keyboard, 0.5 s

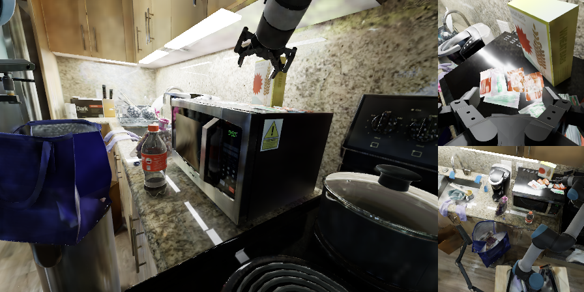R 101 -72 541, -9 55 83, 95 30 -10, 85. Camera 319, 2 28 96, 100 -7 0

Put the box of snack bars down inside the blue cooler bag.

> d74 r3 w12 i11 q7 l14 x1
